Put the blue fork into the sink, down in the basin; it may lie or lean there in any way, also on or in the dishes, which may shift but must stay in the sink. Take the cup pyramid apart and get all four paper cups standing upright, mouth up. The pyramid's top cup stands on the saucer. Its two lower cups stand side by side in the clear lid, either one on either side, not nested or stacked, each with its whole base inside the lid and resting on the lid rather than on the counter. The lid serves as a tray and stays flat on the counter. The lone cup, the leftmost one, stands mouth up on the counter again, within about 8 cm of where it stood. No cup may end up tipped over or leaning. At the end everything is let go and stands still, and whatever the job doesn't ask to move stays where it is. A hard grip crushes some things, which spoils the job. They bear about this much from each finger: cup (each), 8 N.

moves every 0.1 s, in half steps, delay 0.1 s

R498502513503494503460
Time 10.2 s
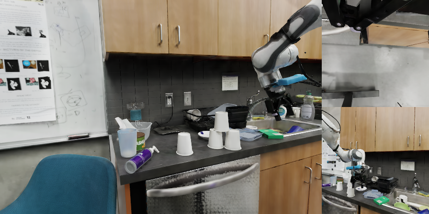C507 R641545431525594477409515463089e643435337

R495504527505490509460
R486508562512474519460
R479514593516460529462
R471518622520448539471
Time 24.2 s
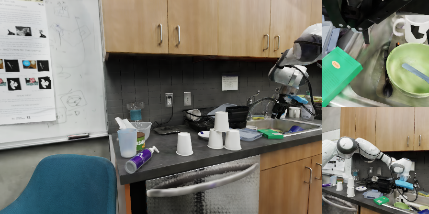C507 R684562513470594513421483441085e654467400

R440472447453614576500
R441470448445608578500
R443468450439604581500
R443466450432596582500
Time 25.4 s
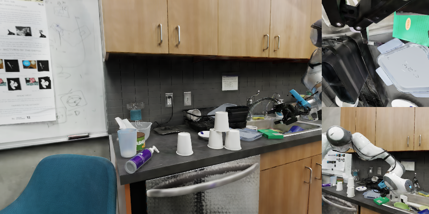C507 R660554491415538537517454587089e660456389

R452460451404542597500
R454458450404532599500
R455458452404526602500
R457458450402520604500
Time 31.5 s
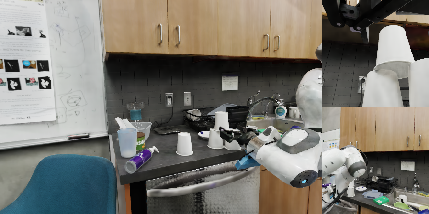C507 R576549438477479595403500477089e674484404

R487480577
R487480586
R484482580497506500500e577582486
R477484573e572596493
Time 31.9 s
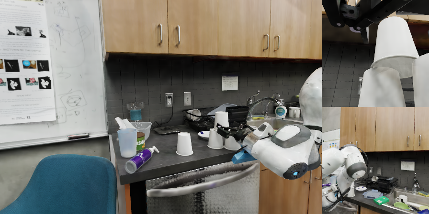C507 R575547446476478594403500475089e681485401

R481490559497506500500
R488494549496508501500
R490496534496506501500e551592496
R491496522e543578496
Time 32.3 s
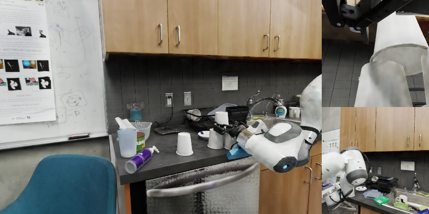C507 R573545452476478595403500475089e686490400

R495494518
R498496518497506500500
R498496518499506499477
R496494517499504499477
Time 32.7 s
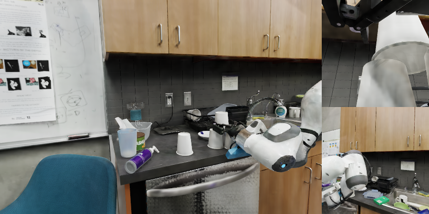C507 R573545453476479595403500475087e689495399

R497494514499504499480
R498496510497504500490
R498500504
hold
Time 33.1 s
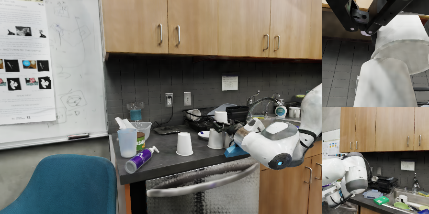C507 R572545455478479595403500477066e691499399

hold
hold
hold
hold
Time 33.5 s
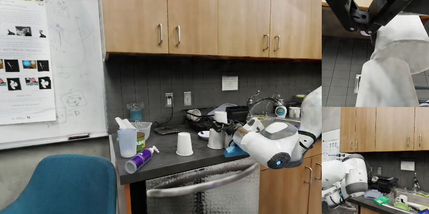C507 R572545455478480596402500478066e692501399

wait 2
R501492499
R501484499
R501468501503496489500e535500470
R501454504505494476500e551494453
R505446512511490449500
R511444515516488428500
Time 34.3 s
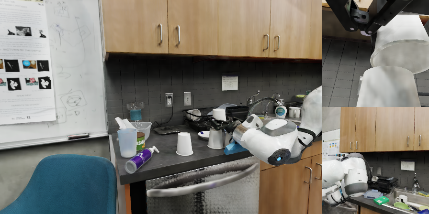C507 R570540456474479594403507475066e695499396

R511448515523484410500e549398397
R509454513531480398500e530372394
R506466516541478391500
R503476524547476391500
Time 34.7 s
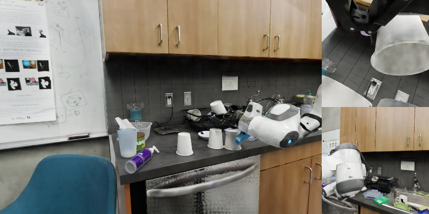C507 R571532459458482589418549471066e703490383

R492488532554472390500e434340441
R481496539561466392500e410344461
R476506544566462395500
R475510550572460398500
